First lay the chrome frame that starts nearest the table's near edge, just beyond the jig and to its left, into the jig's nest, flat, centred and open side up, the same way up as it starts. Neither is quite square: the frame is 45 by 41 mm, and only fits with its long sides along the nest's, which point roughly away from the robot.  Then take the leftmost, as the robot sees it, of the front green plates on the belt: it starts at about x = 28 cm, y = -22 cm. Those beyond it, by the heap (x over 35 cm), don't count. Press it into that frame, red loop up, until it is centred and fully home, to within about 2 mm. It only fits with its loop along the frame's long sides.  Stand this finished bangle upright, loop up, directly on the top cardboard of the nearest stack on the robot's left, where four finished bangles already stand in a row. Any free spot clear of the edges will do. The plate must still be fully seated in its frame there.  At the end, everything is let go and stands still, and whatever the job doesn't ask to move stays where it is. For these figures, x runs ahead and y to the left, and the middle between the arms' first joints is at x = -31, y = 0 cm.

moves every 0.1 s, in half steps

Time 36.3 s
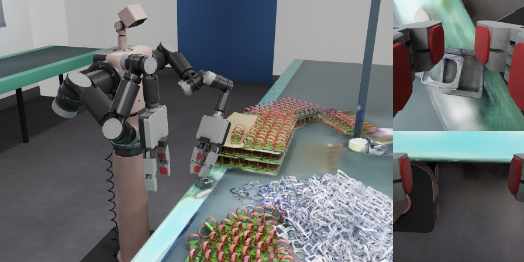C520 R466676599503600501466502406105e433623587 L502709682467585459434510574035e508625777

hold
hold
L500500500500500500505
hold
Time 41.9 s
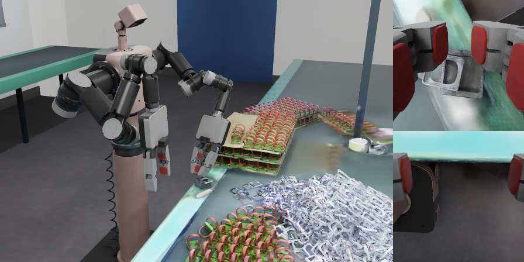C520 R466676599503600501466502406105e433623587 L502709682467585458434511574029e508625777

L500500500500500500507
hold
hold
L500500500500500500506
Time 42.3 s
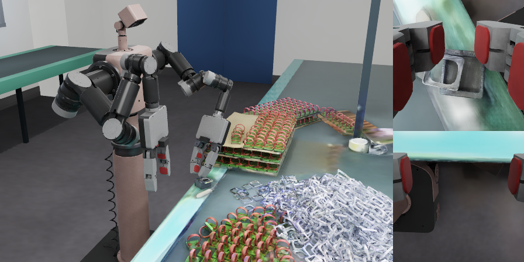C520 R466676599503600501466502406105e433623587 L502709682467585458434511574037e508625777

hold
hold
hold
hold
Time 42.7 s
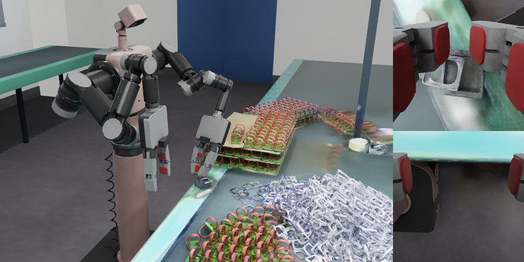C520 R466676599503600501466502406105e433623587 L502709682467585458434511574032e508625777

L500500500500500500508
hold
hold
L500500500500500500509
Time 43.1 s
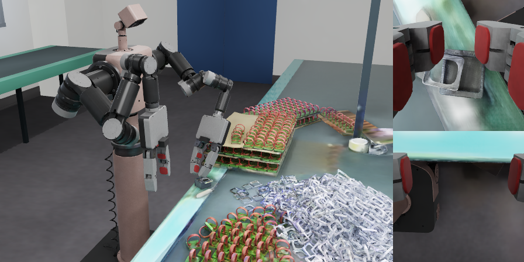C520 R466676599503600501466502406105e433623587 L502709682467585458434511574037e508625777

hold
hold
L500500500500500500505
hold
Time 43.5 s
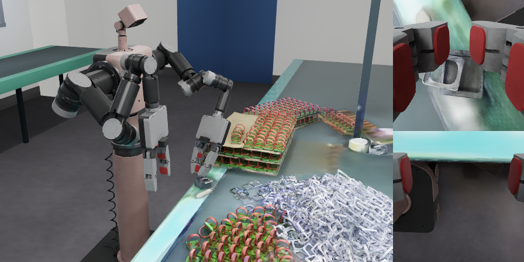C520 R466676599503600501466502406105e433623587 L502709682467585458434511574032e508625777

L500500500500500500506
hold
hold
L500500500500500500509
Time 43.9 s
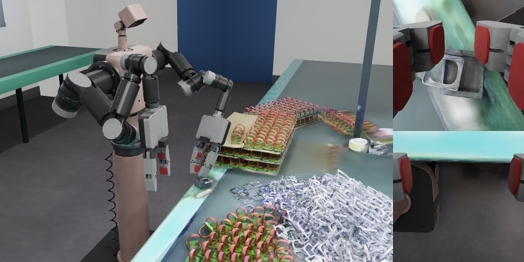C520 R466676599503600501466502406105e433623587 L502709682467585458434511574034e508625777

hold
hold
L500500500500500500508
hold
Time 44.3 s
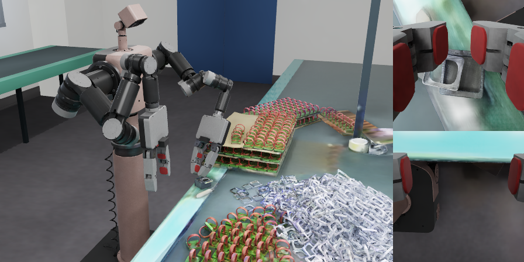C520 R466676599503600501466502406105e433623587 L502709682467585458434511574032e508625777

hold
hold
hold
L500500500500500500506
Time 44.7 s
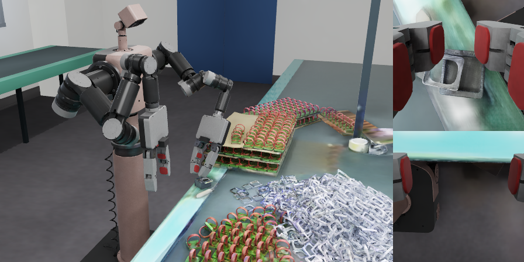C520 R466676599503600501466502406105e433623587 L502709682467585458434511574037e508625777

hold
hold
L500500500500500500509
hold
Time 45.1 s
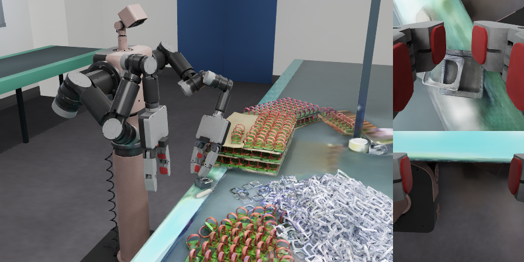C520 R466676599503600501466502406105e433623587 L502709682467585458434511574032e508625777

hold
L500500500500500500505
hold
L500500500500500500506
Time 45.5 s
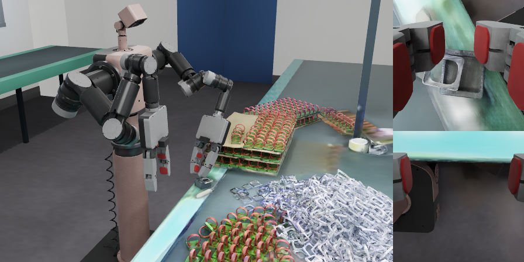C520 R466676599503600501466502406105e433623587 L502709682467585458434511574036e508625777

hold
hold
L500500500500500500509
hold
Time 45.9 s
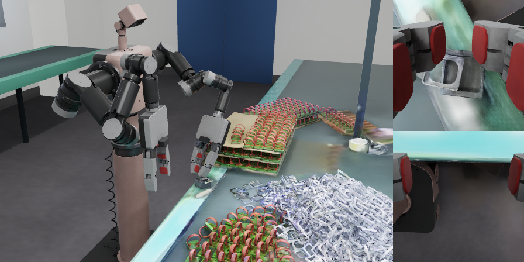C520 R466676599503600501466502406105e433623587 L502709682467585458434511574031e508625777

hold
L502500499500500500507
hold
L507504502504502494481
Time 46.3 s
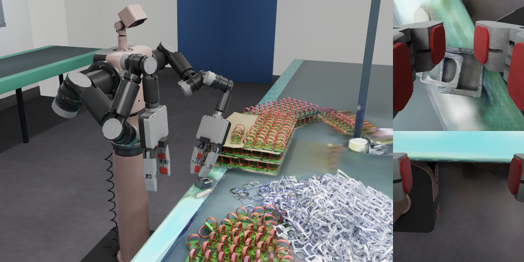C520 R466676599503600501466502406105e433623586 L502710682467585459434510574027e507624777

L515504501506502487480
Re481482477 L519506499507504485494
Re475476469 L521506499507504485505
R496500495 L519506499507502485500
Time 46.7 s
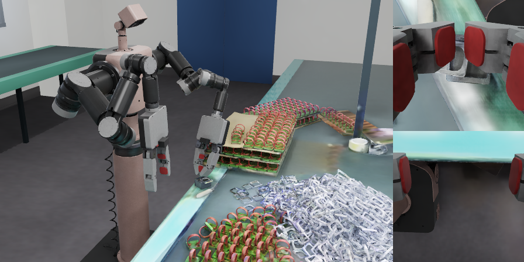C520 R466676598502600501466502406106e431620583 L506711682476590465437513576012e505621773

L519506499507504485500
Re478476476 L519506499507504485500
Re474472471 L517504500506502487500
R496500495 L508510499504502492500
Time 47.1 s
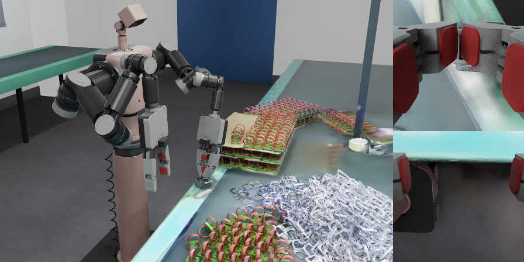C520 R466676599503600501466502406106e428618581 L510712682484594469440516578013e503618770

L502514499
L500512500
Re483482483 L500510500
Re486482484 L498506505
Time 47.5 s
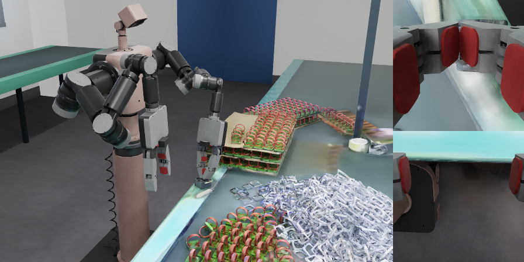C520 R466676599503600501466502406106e427617580 L510714682485594469440516578012e502619769

L494502507
L494504507e498526507
L495504508e496526506
L491504505
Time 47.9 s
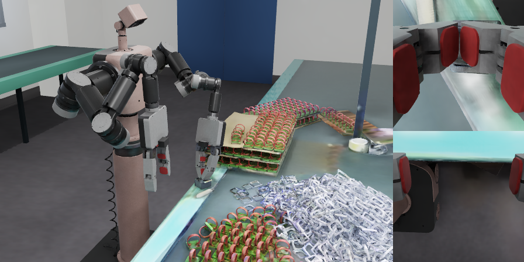C520 R466676599503600501466502406106e427616579 L508715683485594469440516579012e503624771

L491504505
L494504507
L495502508
Re493492494 L491502510
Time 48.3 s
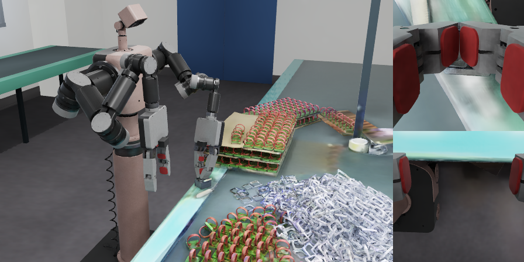C520 R466676599503600501466502406106e427616579 L506715685485594469440516578012e503627773

Re493492494 L492504512
R520506503501502497500 L492502512
R542512510503504497500 L491500510
R566520518506504493500 L495500508e493520503
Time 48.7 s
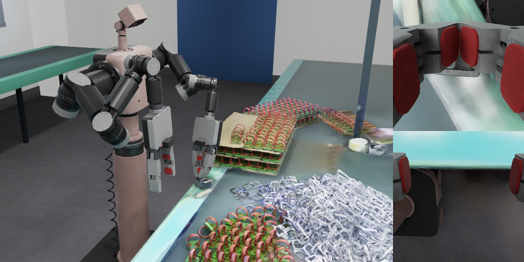C520 R472677600505600503464504407106e428616580 L505715687485594469440516578012e504630775

R582526521507506491500 L496502506e492518501
R595530525507508491500 L494502502
R606532527507508491500
R608534526508508488500 L504500499
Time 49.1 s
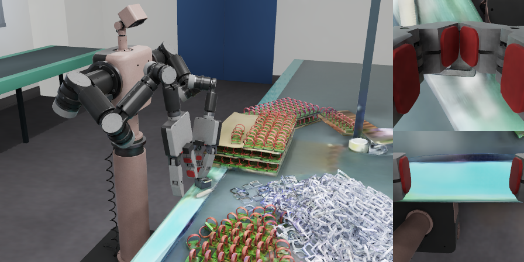C520 R493683605513599508459513409106e434619585 L504715687485594469440516578012e503632775

R610534525508510488500 L506500498
R610534525508510488500 L505498496
R610532525508508488500 L506498493
R610532525507508489500 L506492493
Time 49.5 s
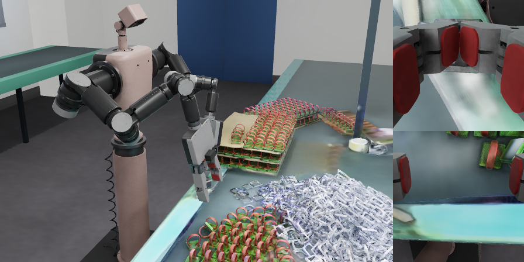C520 R517691611522597513455522414106e440620593 L506715687486594469440516578012e503630775

R610532525507510489500 L505486496
R609532523508510488500 L504466499499500503500
R606532522508508488500 L503450503498498505500
R588530518505506492500 L518450519487492518540
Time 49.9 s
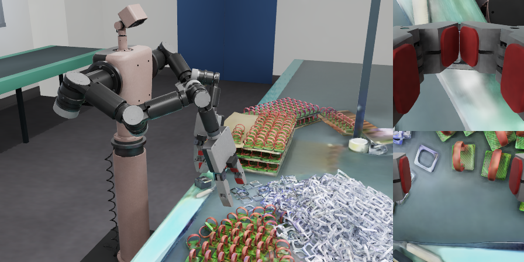C520 R539698616530594517452531418106e447616602 L507707687482592466438516577026e505628776

R571530514504506494500 L533458537480488531540
R543528505502504495500 L542462549478486538540
R516528498e503506509 L543458548477484541540
R506520493 L542458544478484538537
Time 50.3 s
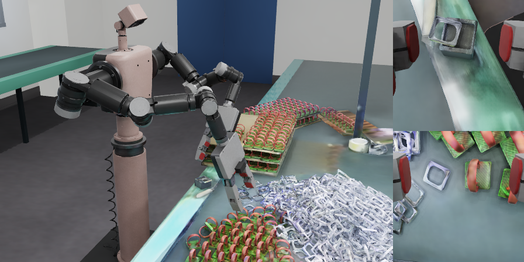C520 R546704618532593518451533419106e451612609 L514699697463578450428509569095e513631791

R504510492 L538462539479484536520
R506504493 L528470528484488527505
R505504492 L520478520488492519500
R504500492 L510488509493496509500
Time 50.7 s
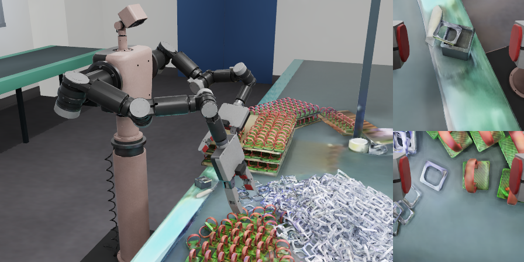C520 R546706619532593518451533419106e451613610 L519694702454565440422503563106e517629798

R504498492 L505496502
R505498492
R505498492
R505496492
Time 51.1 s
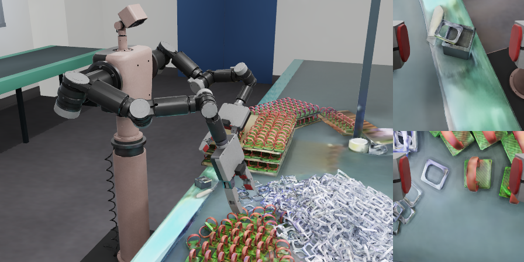C520 R546706619532593519451533419106e451613610 L520694703454565439422503562106e517629798

R505496492
R502498495
R501500497
hold
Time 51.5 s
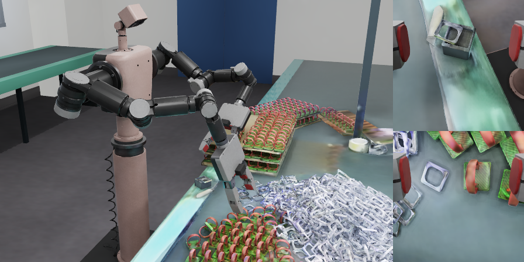C520 R547705619533593518451533419106e451613609 L520694703454565439422503562106e517629798

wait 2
L493508488505504492460
L488516474508506482460
L482526464513508472460
L476534458515510467460
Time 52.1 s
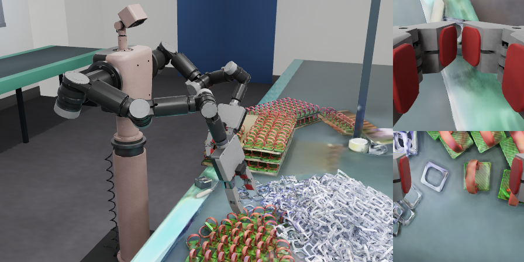C520 R547705619533593518451533419106e451613609 L517697697462575446426510566019e514631793

L471532451516512464496
L473532450517510466489
L473530450517510466505
L474530452516512464500
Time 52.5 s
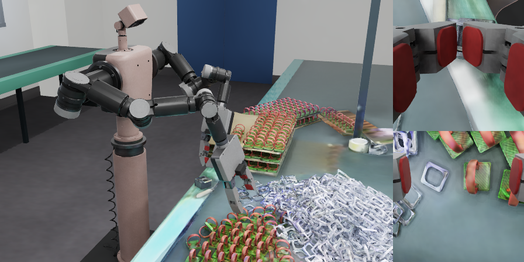C520 R547705619533593518451533419106e451613609 L512704687480589459434519573011e509630782

L480532465511510472500
L486532475508506482500
L494534489505502492500
L496534495
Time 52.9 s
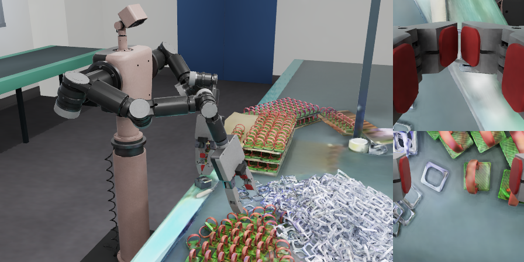C520 R547705619533593518451533419106e451613609 L509710682489592464439522576012e504630775

L500528500
L501520502
L499514503
L499512503
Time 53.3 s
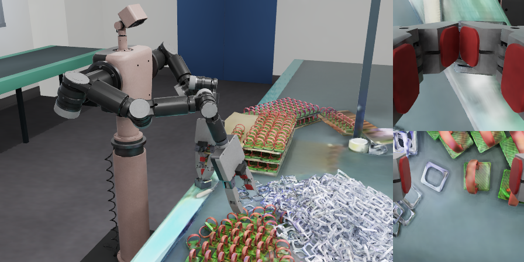C520 R547705619533593518451533419106e451613609 L509715682489593464439522576011e503632775

L499510503
L499508503
L498506505
L496506506
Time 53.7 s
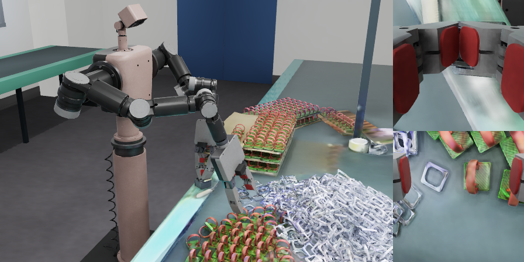C520 R547705619533593518451533419106e451613609 L509716682489592463439523576011e503633776

L495504508
L495502508
L493502511
L492502514e491520503
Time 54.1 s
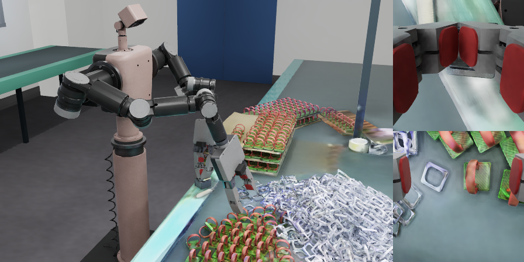C520 R547705619533593518451533419106e451613609 L507716684489592463439523576011e503636778

L492502514e489522504
L491500510
L492500512
L493502511
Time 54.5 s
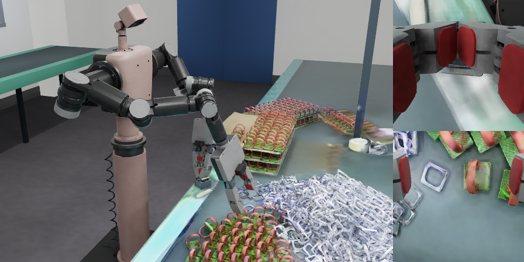C520 R547705619533593518451533419106e451613609 L506715686489592463439523576011e502639779

L493502509
L495502508
L496502508
L500502504
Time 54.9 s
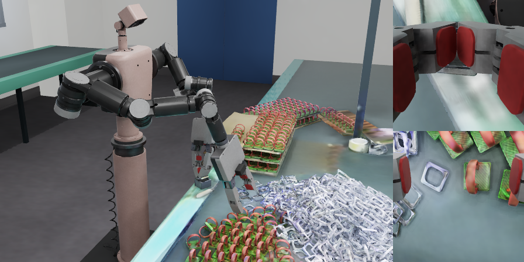C520 R547705619533593518451533419106e451613609 L505715687489592463439523576011e502640780

L500502500e489506493
L502502499e488504492
L502500495
L504498494
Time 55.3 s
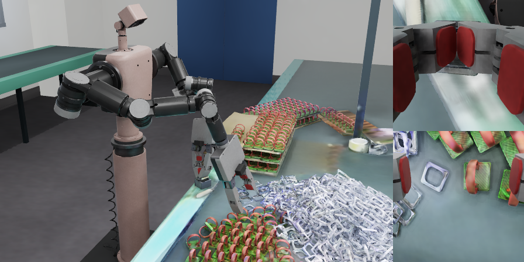C520 R547705619533593518451533419106e451613609 L505716687489592464439523576011e501641779

L507492495
L507486495
L506466498
L503448503499500503500
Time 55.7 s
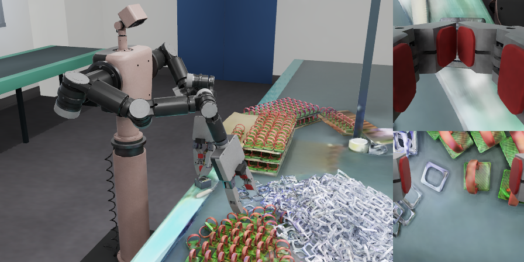C520 R547705619533593518451533419106e451613609 L507711687489593464439522576011e502638779

L518448519491494521540
L532456533483490534540
L542458544481486541540e552494577
L543454546480486544540e549484574
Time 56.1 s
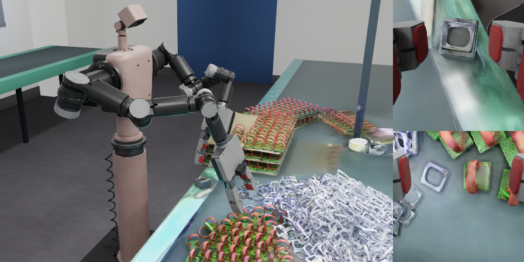C520 R547705619533593518451533419106e451613609 L511702694469582453430514570078e510636788

L544456543480488539538
L538460539482488537520
L530468529487490528505
L523476521491492521500
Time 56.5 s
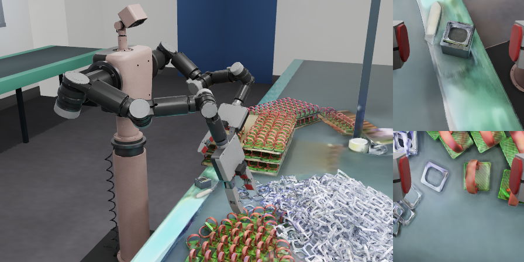C520 R547705619533593518451533419106e451613609 L518695702455567441423504564106e516630796

L510488509495496510500
L503496503
hold
hold
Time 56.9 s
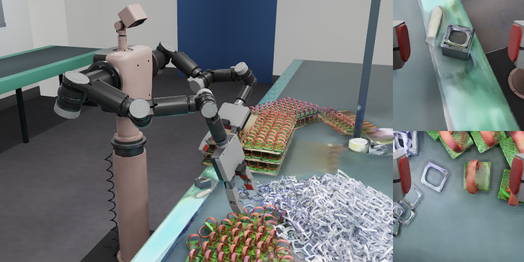C520 R547705619533593518451533419106e451613609 L519693703453565440422503563106e517628797

hold
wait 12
L492508490504502492460
L484516480508504482460
L474528471513508472460
